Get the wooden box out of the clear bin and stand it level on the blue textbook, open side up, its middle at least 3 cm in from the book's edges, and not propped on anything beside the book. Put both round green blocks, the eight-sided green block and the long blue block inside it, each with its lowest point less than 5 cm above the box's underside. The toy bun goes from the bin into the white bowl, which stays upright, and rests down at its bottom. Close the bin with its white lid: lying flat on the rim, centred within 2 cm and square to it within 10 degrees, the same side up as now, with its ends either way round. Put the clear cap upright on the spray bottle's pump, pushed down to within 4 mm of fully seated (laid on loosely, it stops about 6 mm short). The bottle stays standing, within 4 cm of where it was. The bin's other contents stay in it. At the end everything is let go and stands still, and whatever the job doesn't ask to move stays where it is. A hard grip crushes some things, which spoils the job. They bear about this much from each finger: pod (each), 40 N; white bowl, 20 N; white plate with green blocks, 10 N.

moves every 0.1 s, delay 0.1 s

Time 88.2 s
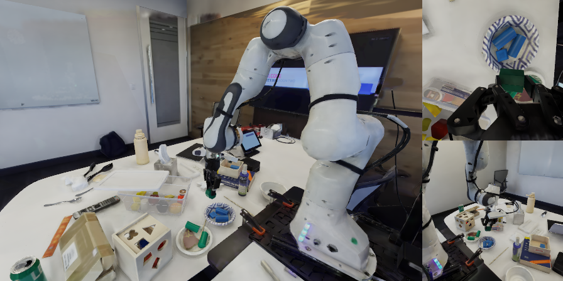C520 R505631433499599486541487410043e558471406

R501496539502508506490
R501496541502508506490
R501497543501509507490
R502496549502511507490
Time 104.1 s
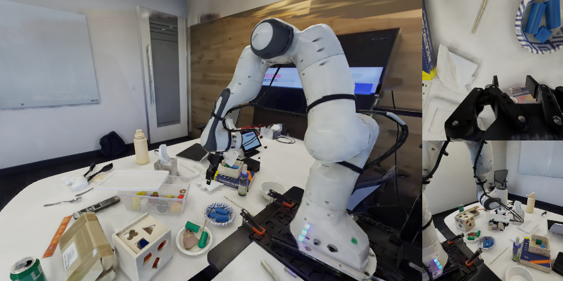C520 R502633455486599503468499405050e551476407

R483499464502498497500
R484498472502498498500
R483498470501498498500
R483498469501498498500
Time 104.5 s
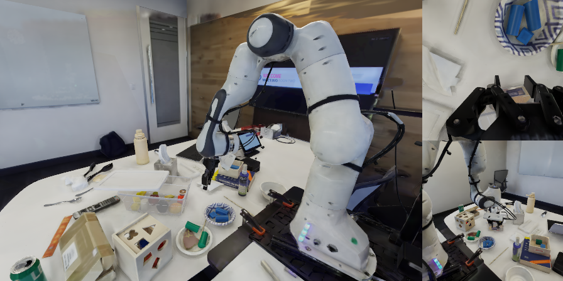C520 R498634444490599503469499405046e546475401

R482499465501498497500
R485499472
R484499469500498498500
R483499467500498497500
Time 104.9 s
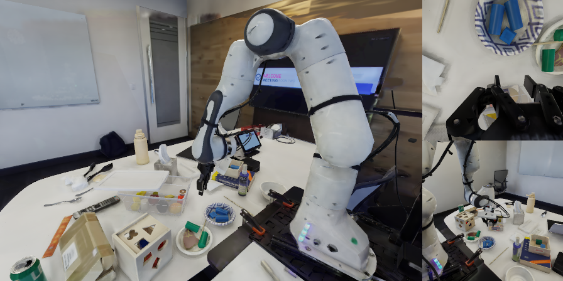C520 R493634433493600503470500405046e542474394

R482499463499498497500
R484499470499498497500
R484499469499497498500
R486499473499498498500
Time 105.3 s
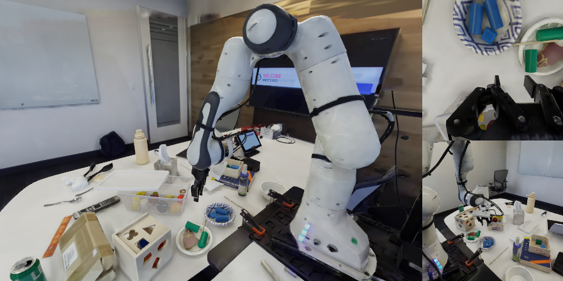C520 R489635422496600501471500404046e538474388

R487499475500498498500
R487499477500498498500
R488499480500498498500
R491498488
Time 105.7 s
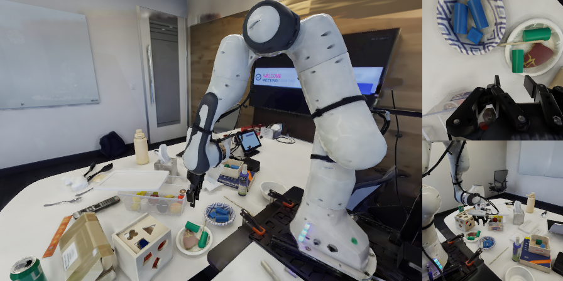C520 R486635414498600501472500404046e536474383

R492498491
R492498494500498499500
R492498494
R491499493
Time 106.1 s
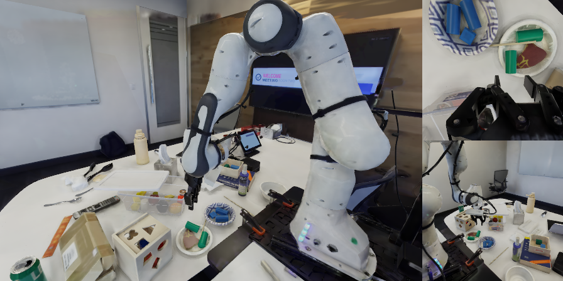C520 R485635411499600501472501404046e536474381

R490499492
R490499492499498499500
R491499494
R491499497
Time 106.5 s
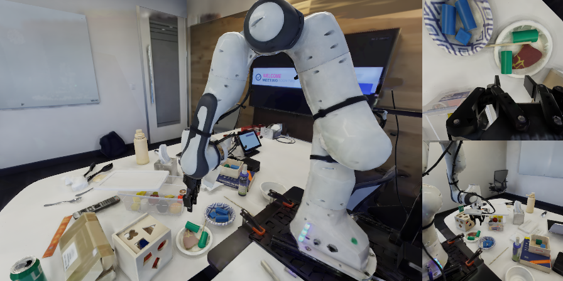C520 R485635408500600500473500404046e535474379

R491499501
R491499502
R491499503
R491499502
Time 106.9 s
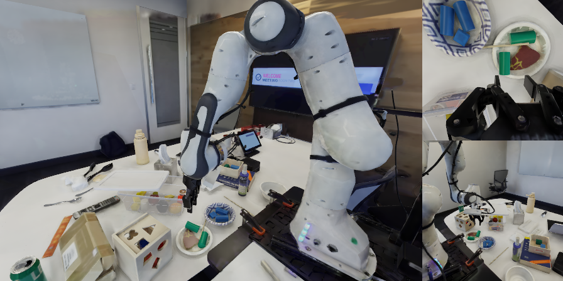C520 R484635408501600500473500404046e535474379

R492499502
R494500501
R497501501
R499502501
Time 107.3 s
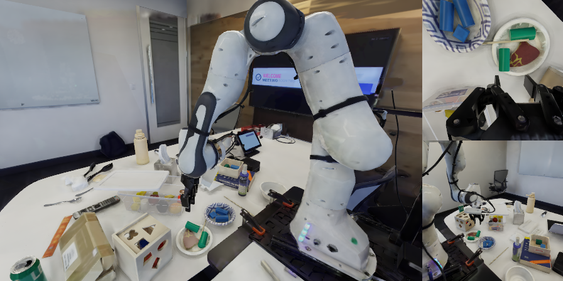C520 R482634408500600500474500403046e535474379

R501502500
R501503500
R501502500
R501502500
R501502500
R500502501
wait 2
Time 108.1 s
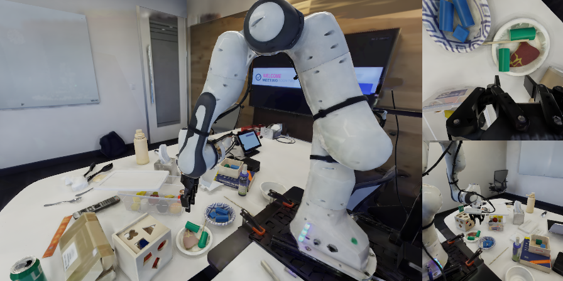C520 R483635408501600500474500403046e534474379

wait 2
R499511501
R499522500
R500535500
R498544499500501501500
R497537499
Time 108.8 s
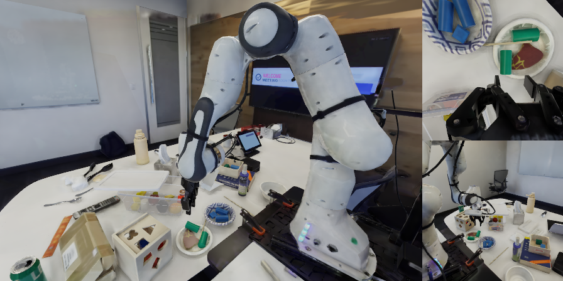C520 R483641408502600501475501403046e531478380

R496535500
R495530500499502502500
R494525500499502503500
R495522499499502503500
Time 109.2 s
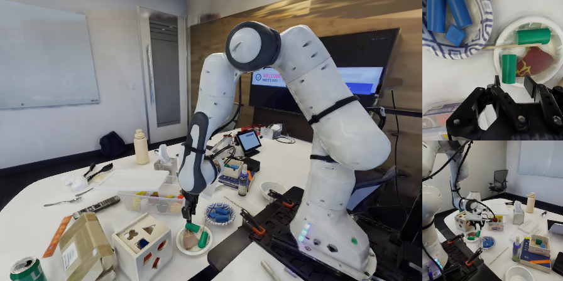C520 R484650409502600501475502403046e525486383

R495520499499502502500
R496517498
R495514498
R496510498499501503500
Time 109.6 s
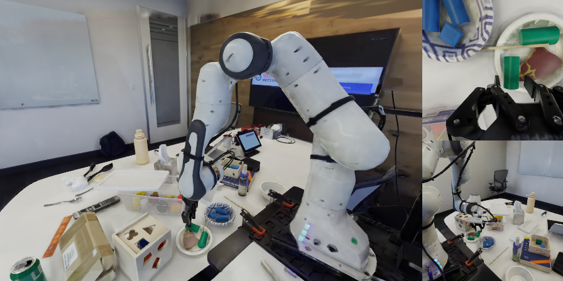C520 R484656409502600501475502403046e522490385

R496509498499502503500
R497509498498502502500
R497510498498502502500
R496509498498502502500
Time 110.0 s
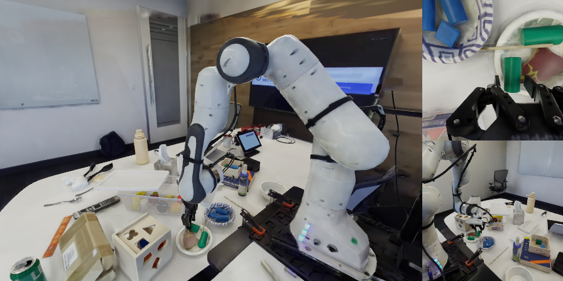C520 R483658409502600501474502403046e521492385

R496507498499501502500
R496504498
R497502498499501503500
R497501497499501503500
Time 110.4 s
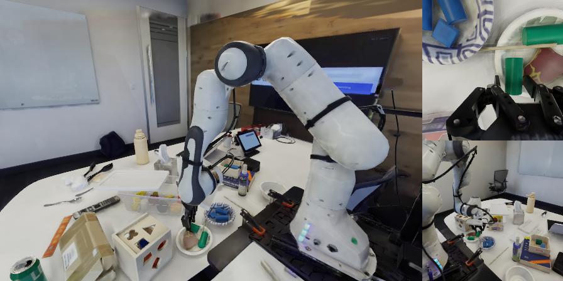C520 R483660409502600501475502403046e520494386

R498500497499501502500
R499500498
hold
hold
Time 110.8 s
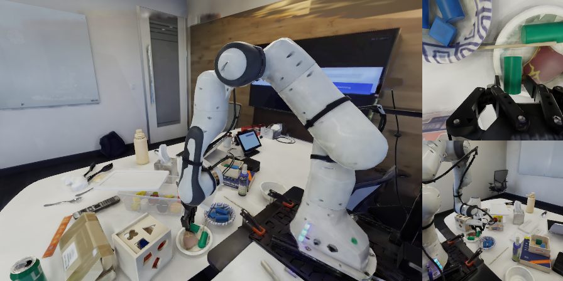C520 R482660408501600501474501403046e520494387

hold
hold
hold
R501499499500500500460
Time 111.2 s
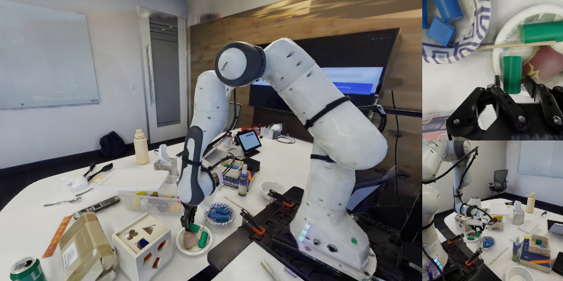C520 R482660408500600500474500404046e520494387

R501499499500500500460
R501499499500500500460
R501499500500500500467
R501499500500500500471
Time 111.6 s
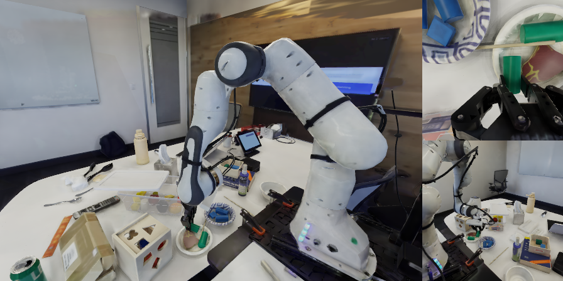C520 R482660408500600500474500404030e521494387

R501499500500500500471
R501499500500500500471
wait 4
R501486500
R501472500
R505452507
R509435515499501499490
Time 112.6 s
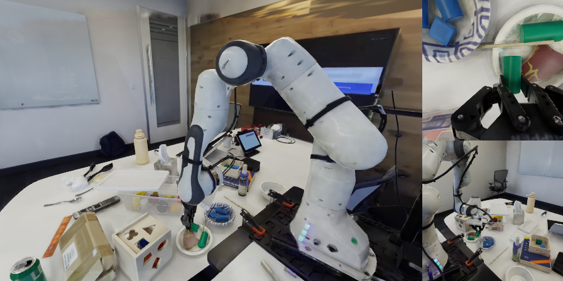C520 R482657409499600501474501404030e523491387

R517440526498501497490
R523450533497501496490
R527464538496501496490
R522479528497500497490
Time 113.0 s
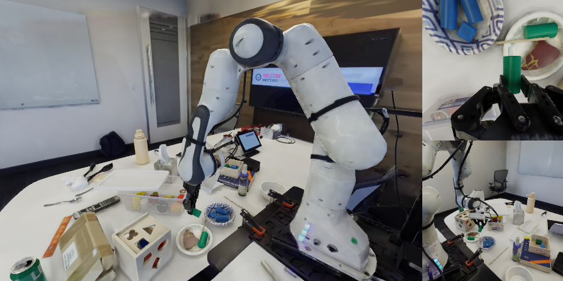C520 R485642418500600499471499404030e531481387

R522487530497500496490
R521490531497500496490
R521491536497500496490
R515491531498499497490
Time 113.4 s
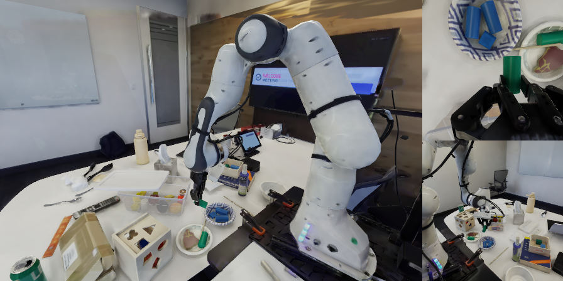C520 R492640427502600496469497405030e536478392

R514490535498499497490
R514490537498499496490
R516489542497499496490
R512491535498499496490
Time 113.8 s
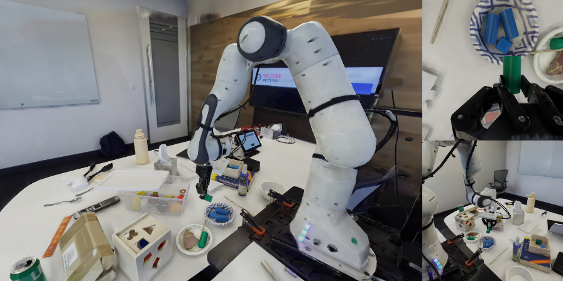C520 R497639436503600494469496405030e539478396

R513491537498500496490
R515491539498500496490
R517491543497500496490
R513493536498499496490
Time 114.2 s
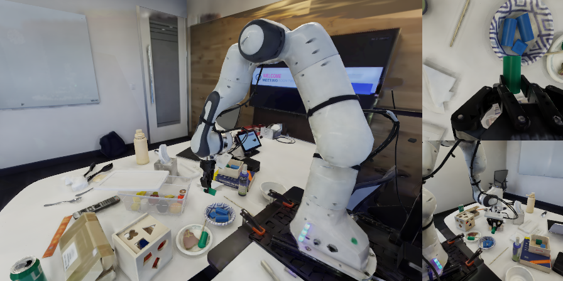C520 R502637446504600492467494406030e542478400

R514493539498499496490
R515494540498499495490
R517495545497499495490
R514497538498499495490
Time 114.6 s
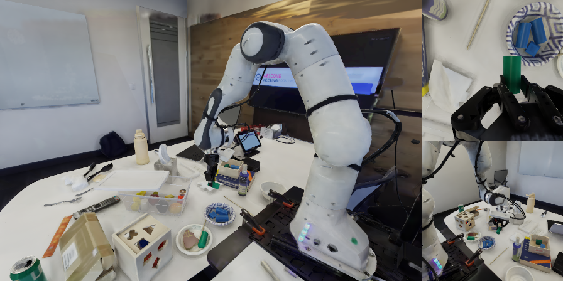C520 R507634456505599490466492406030e545478404

R516499541498499495490
R517499542498499495490
R519499547498500494490
R515499539498500495490
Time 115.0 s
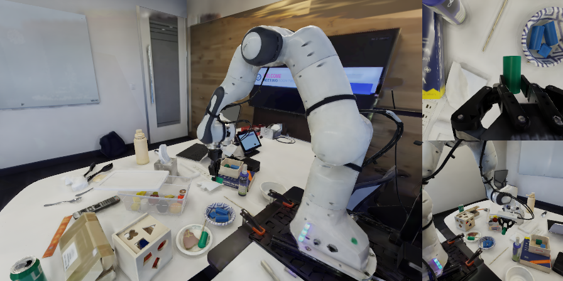C520 R511633466507599488465491407030e547480408

R516499541498499495490
R517499543498499494490
R519498548498499494490
R515499540498499494490
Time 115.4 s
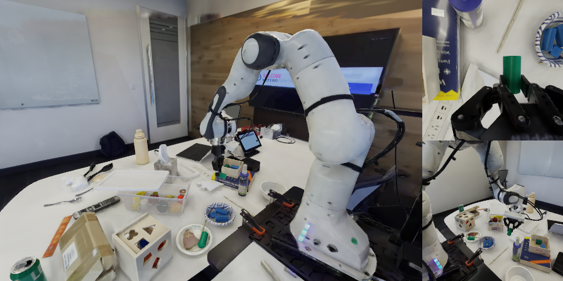C520 R516631476508599486464490407030e548482412

R517499542498499494490
R518499543498500494490
R520498548498500493490
R517499540498499494490
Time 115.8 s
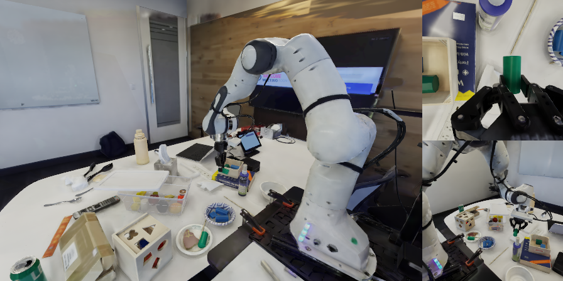C520 R521630487509598484462488408030e550485416

R518499543498499494490
R519499544498499493490
R521498549497499493490
R517499541498499493490
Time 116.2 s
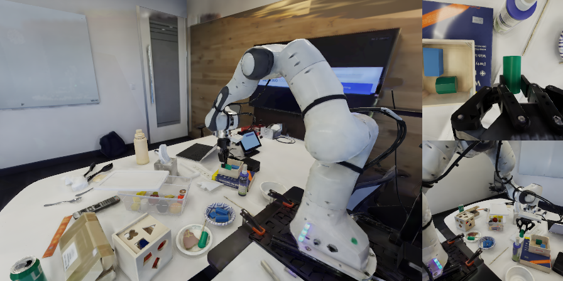C520 R526629497510598481461487409030e551490421

R517500541498499493490
R517500538498499493490
R516500536499499493490
R515500534499499493490
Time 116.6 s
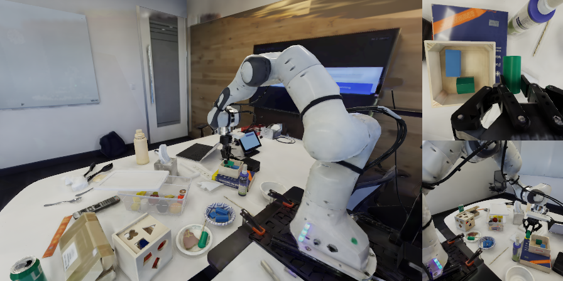C520 R530628506511597479460485409030e553495426

R514500530499499494490
R510500523499499494490
R509500520499499494490
R508500518499499494490
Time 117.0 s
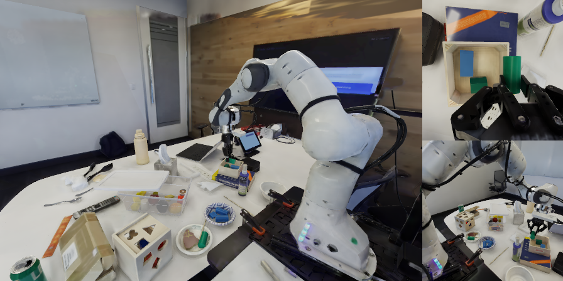C520 R532628512512597478459484410030e554499429

R508500517500499494490
R509500517500498494490
R510499516500498494490
R510499516499498493490
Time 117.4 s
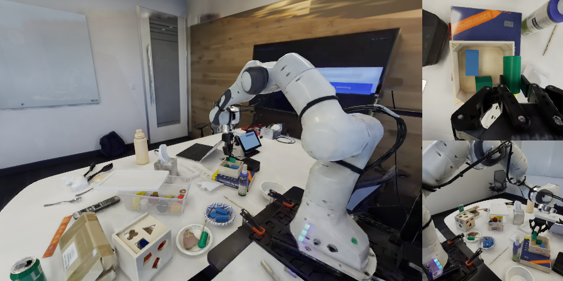C520 R533628514512597478459484410030e554502430

R509499514499499493490
R508500512500499494490
R507500510500499494490
R506500508500499494490
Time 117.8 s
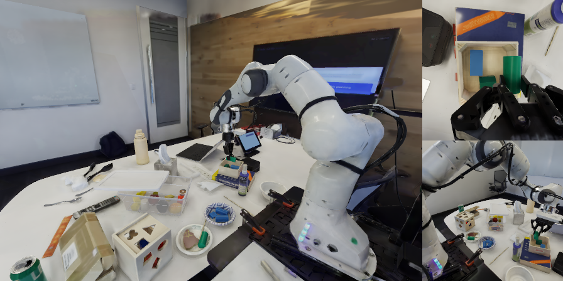C520 R534627516512597477459484410030e554503431

R506500507500498494490
R506499506500498494490
R504500506500499495490
R502500504501500496490
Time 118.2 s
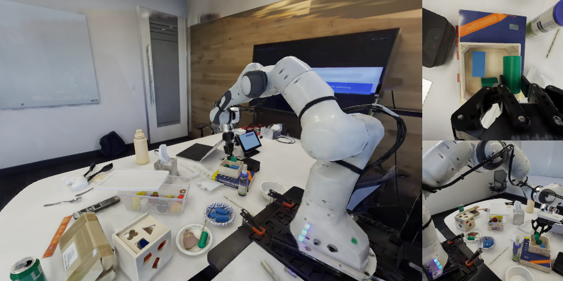C520 R535627517515596477461484409030e554505432

R500500503501501497490
hold
hold
hold
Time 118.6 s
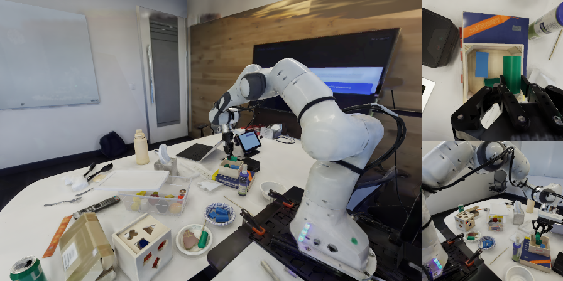C520 R535628518518596477460486409030e553506432

hold
hold
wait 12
R503510497498500502490
R507520495496500503490
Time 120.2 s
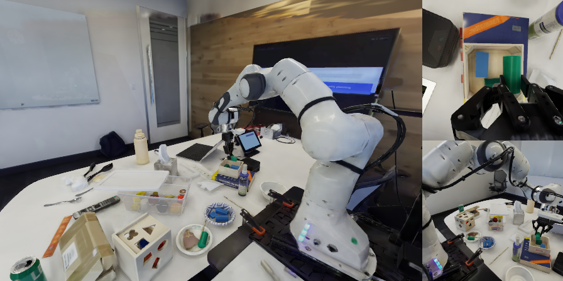C520 R535628518518596477459486410029e553507432

R508532495495500503490
R507539496494500504490
R503537499495499504490
R498534504497499504490
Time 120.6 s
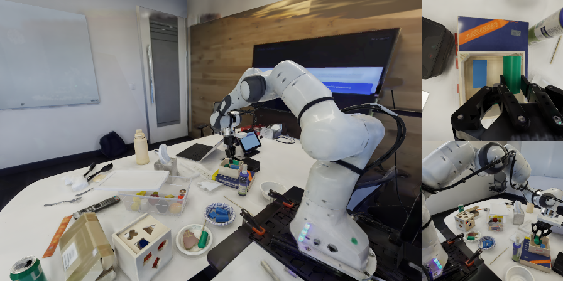C520 R540636515518594472458482411029e555510434

R494528507499499505490
R492524509500499505490
R492521509500499505490
R492518510500499505490
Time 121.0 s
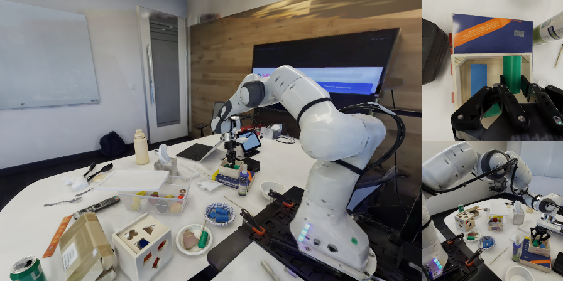C520 R540642514518594471458480411029e555514435

R492517510501499505490
R492517510501499505490
R491517510501499505490
R491518510501499505490
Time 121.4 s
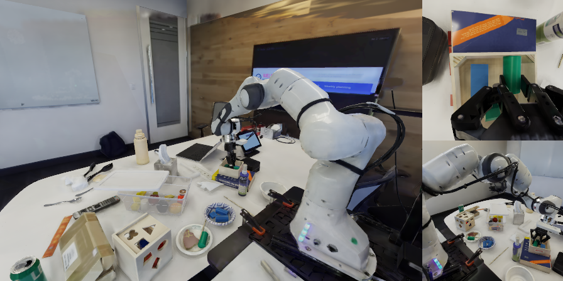C520 R540644514518594470458480411029e555517436

R492516510501499505490
R492513510501499505490
R492510510501499505490
R492508510501499505490
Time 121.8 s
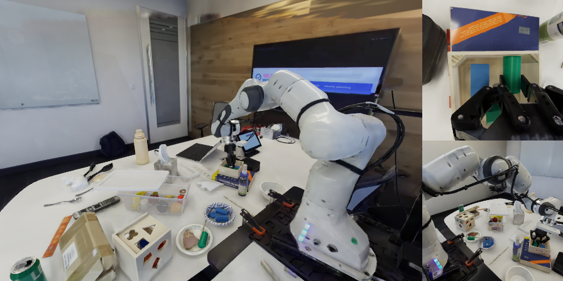C520 R540646514518594470458480411029e555518437

R491508510501499505490
R492508509501499505490
R494507508501499504490
R496506505
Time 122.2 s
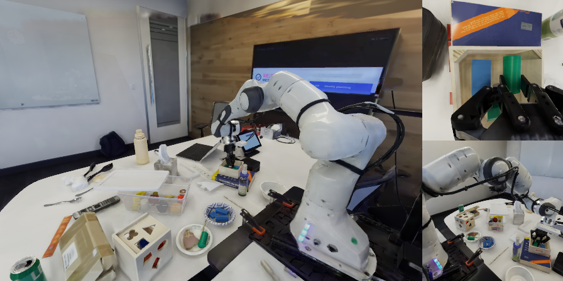C520 R539647516515595471459479411029e555520437

R498503503
R498501501
hold
hold
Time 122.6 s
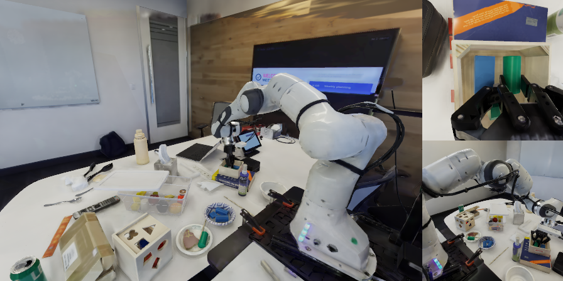C520 R538649517514595472460479411029e556521437

R501498499
R501499498
R501499498
R501499498
R501499498
R501499498
R501499498
R501499498
R501499498
R501499498
R501499498
R501499498
R501499498
R501498499
R501498499
R500498500
R500498500
R500498500500500499514
R501498499500500499509
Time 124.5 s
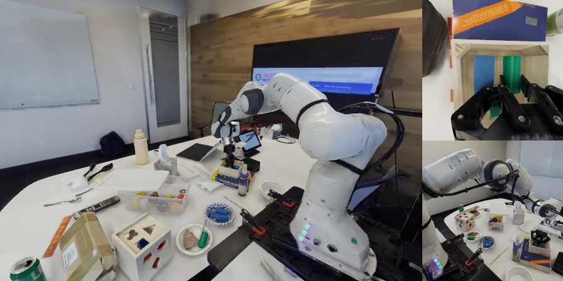C520 R538649517514595472460479411029e556521437

R501499499500500499509
hold
hold
hold
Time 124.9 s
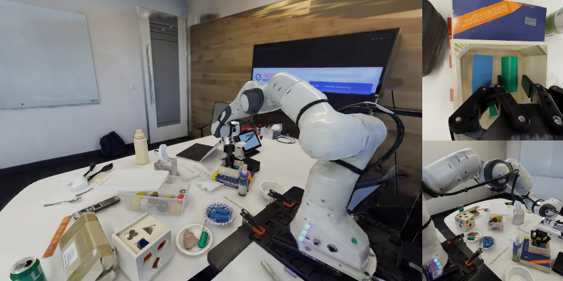C520 R538648516514595471460479411038e556521437

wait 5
R500485500
R500471500
R497452491
R495439480500499500500
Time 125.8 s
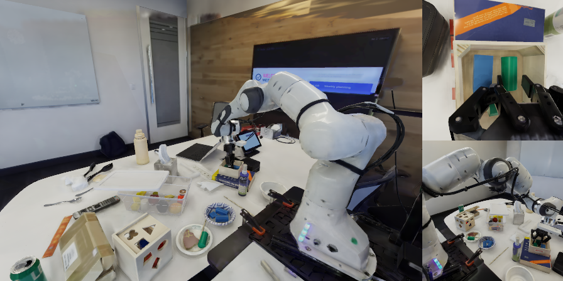C520 R538644517514595472460480411038e555516436

R491451464500498500505
R489468452501498500505
R488486445502497500500
R492497454502498500500
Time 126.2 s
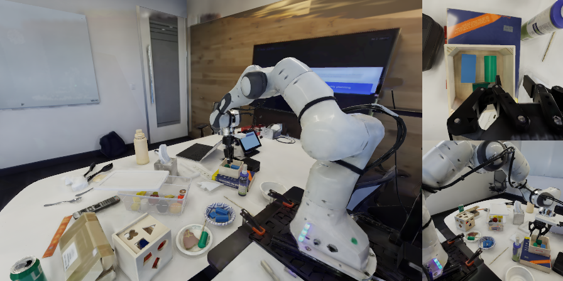C520 R533631508514595473461480410043e554503431

R493501455502497500500
R492500457503497500500
R490499456504497501500
R490497464504498501500
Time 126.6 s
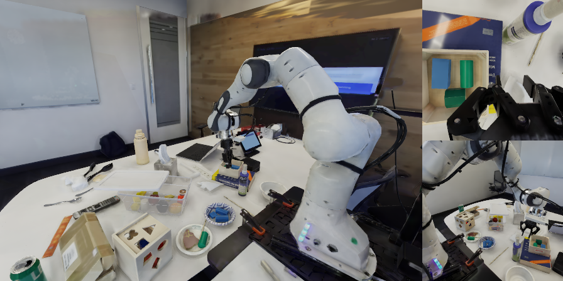C520 R531633495515595474463481409043e552494424

R488496462504498501507
R487496461504497501507
R485497457504497501505
R487497465503497501500
